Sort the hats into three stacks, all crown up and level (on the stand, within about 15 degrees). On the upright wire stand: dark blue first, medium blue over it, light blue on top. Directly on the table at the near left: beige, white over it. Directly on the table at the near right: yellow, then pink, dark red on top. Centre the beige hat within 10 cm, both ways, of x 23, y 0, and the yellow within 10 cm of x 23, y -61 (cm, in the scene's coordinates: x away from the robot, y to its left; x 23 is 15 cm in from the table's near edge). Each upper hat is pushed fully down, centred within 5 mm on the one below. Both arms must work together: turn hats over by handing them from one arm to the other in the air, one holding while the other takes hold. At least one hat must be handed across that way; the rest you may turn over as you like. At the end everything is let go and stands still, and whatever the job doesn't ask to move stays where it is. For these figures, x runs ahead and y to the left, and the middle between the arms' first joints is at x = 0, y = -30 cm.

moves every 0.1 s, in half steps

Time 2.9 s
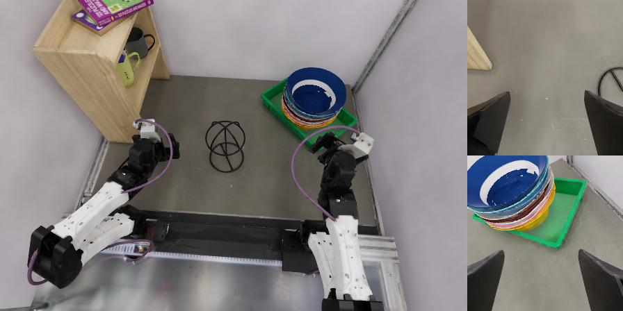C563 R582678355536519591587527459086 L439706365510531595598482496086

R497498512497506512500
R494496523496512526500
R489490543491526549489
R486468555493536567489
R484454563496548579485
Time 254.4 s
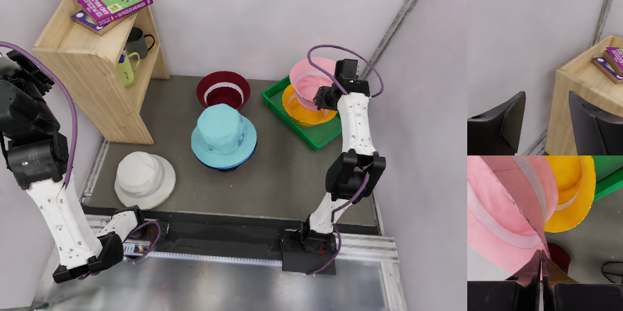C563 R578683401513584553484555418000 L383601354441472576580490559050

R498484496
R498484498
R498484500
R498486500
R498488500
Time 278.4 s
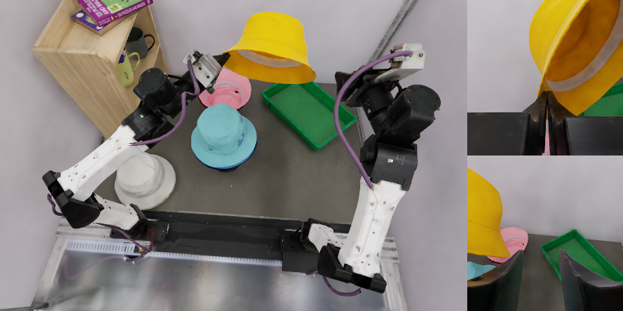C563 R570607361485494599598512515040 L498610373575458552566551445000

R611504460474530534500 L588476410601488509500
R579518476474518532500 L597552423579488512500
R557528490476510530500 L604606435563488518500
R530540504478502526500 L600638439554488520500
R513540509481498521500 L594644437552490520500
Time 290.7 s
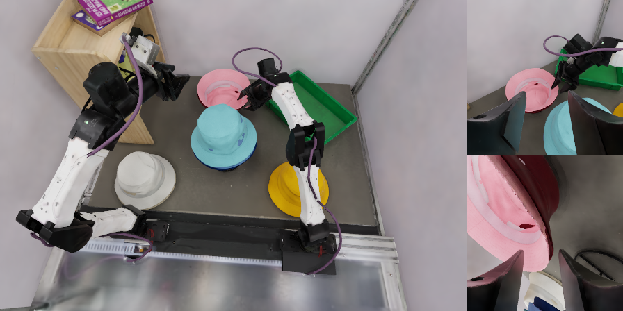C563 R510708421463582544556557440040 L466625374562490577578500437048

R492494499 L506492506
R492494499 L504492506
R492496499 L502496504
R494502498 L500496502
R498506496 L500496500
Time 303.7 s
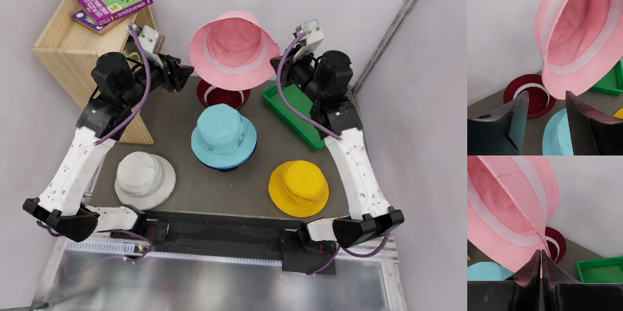C563 R525619385447500585585498553001 L469624380562491578578499437042

L531500538500502502491
L526498526502502500491
L524496522502502500494
L521498519
L521498519502502500492
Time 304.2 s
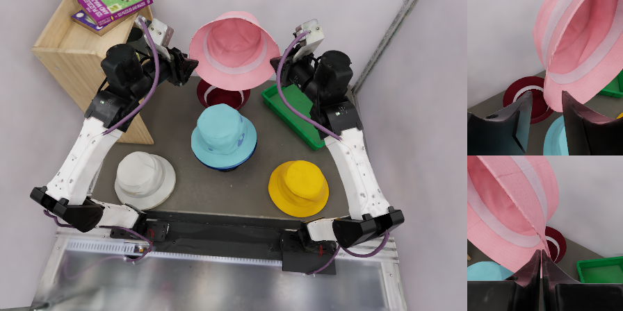C563 R525620385447500585585498553001 L472623384562492578578499437033

L521500519502502500492
L524498520502502500494
L522498521
L519498515502502500493
L515500511502502500493
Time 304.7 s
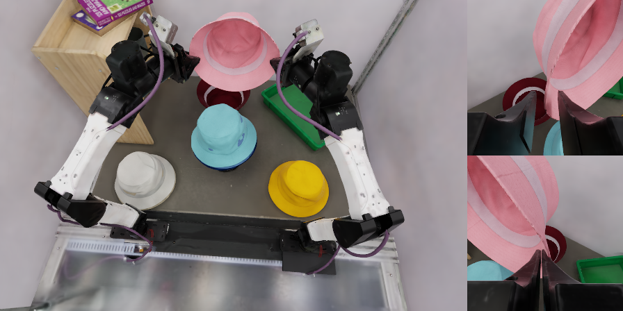C563 R525620385447501585585498553001 L474624386562492578578499437022

L513498507504502498495
L512498505
L512500505
L512502505
L510506505500500500480
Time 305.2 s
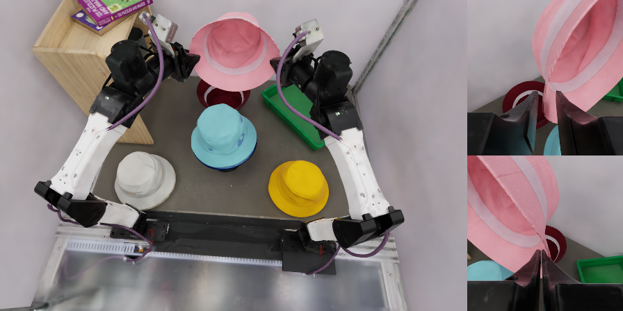C563 R525620385447501585585498553001 L475622386563490577578499437016

L509510507498500502480
L505512508498500502488
L501512508
L500510506
R500496498 L500510504
R498496498 L500510504
R498496498 L500510504
R498498498 L500510502
R498496496 L498510502
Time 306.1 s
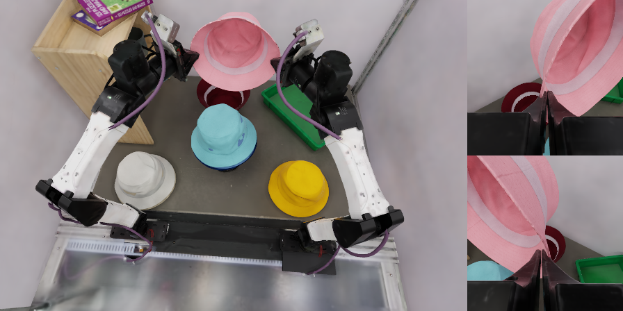C563 R526620386447501585585498553001 L476622387563489577577499437000

R498496498 L498510502
R498496496 L498508502
R498496496 L498508500
R498496496 L500508500
R498496496 L500508500
R498496496 L500508500
R498496496 L498508500
R498496498 L500506500
R498496498 L500506500
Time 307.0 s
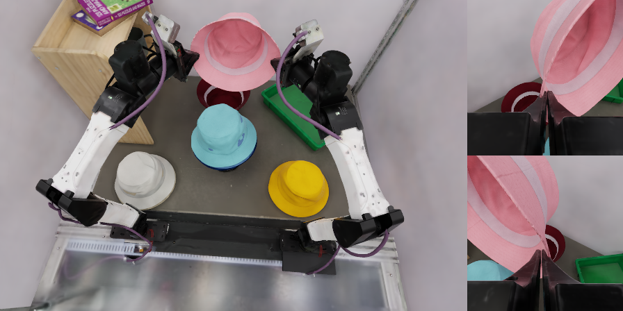C563 R526621386448502585585498552000 L476623387563490577577499437000

R498494498 L500504500
R498494498 L500504500
R498494498 L500504500
R498496498 L500504500
R498496498
R498496498 L498504500
R498496498
R498496498
R498496498
R498496498502500502530
R498496498500500502530
R500496498500500500525
R510510503496504498500 L502478496503500492500
R515516507494508496500 L499456492509500487500
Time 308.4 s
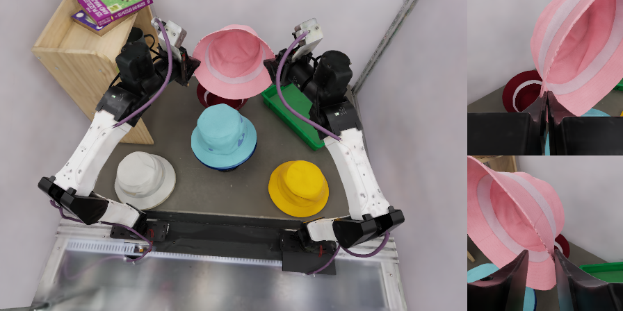C563 R524618384444498583583498556029 L476629388563498578578501437000

R515514507494508496500 L497452492511500485500
R512514505494506496500 L497452492511500485500
R523514486494506496500 L497454492511500487500
R532512466496504496500 L499460490509500489500
R555510434496506498510 L497466492507500491500
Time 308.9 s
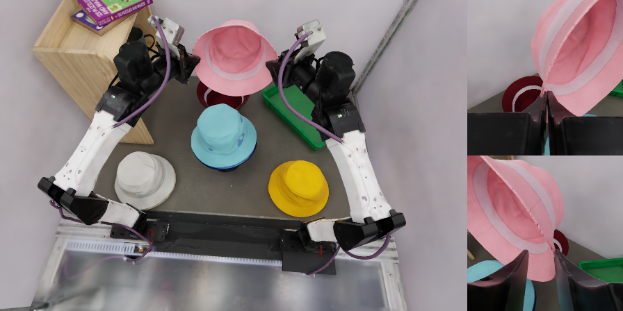C563 R526618382446499584584498554031 L476626388563493578578500437000

R574510411496508500510 L495476492506500494500
R602508415490520507509 L507450489532496500500
R617506432485528515500 L519422483561494506500
R631510453477536522500 L543390455597492513500
R634518466472538526500 L561376431624490519500
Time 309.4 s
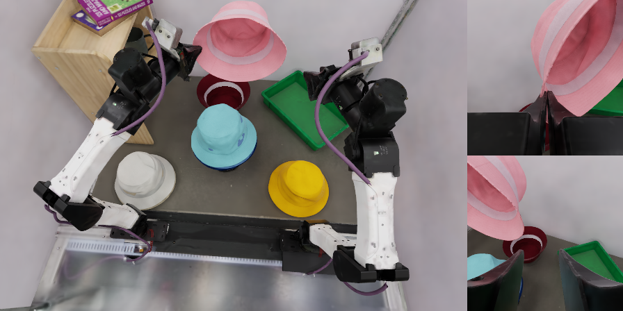C563 R551611365466494594594503535040 L480613383563470572577516439000

R632514469472538528500 L564370407642482522500
R630500461476536530500 L557364396654472519500
R617492456480532531500 L557412396637468516500
R607494458480528531500 L563456399619466514500
R577506477482516527500 L590540411591470518500
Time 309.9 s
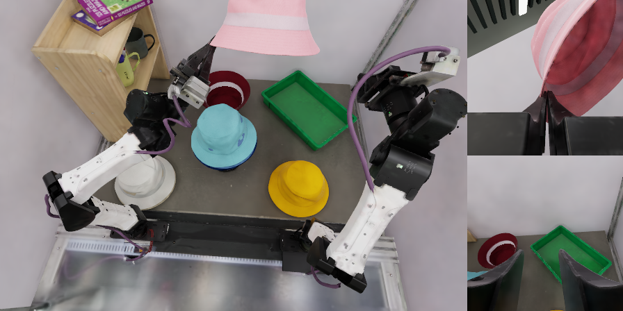C563 R580604355499496600598518502040 L493593365561428533579556475000

R553514490482508525500 L615602424570472525500
R525530508483498521500 L627648427557474534500
R509530513485492517500 L625662425553476538500
R501528512489492513500 L623670421549480539500
R501520508493494509500 L623674419547484541500
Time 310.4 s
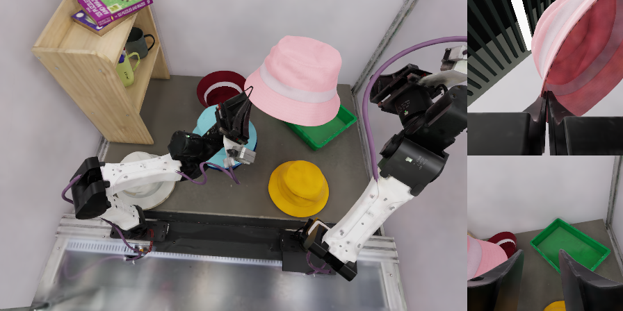C563 R585606355501503600596526498040 L513616350571431515570571500000

R503514508494496506500 L635692422535492546500
R505512508496498504500 L643708426528500550500
R505512508496498504500 L632698443518502549500
R505510508 L617684458511504545500
R504508506 L595658477507502540500
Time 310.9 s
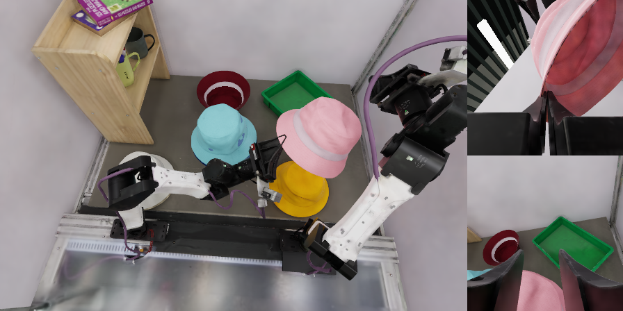C563 R585606355499504600596528499040 L536647338585448506551586506000

R504506506 L581640488504502534500
R502504502 L576626495504500530500
L576616499504500526500
L566606497504502524500
L554600498504500524500
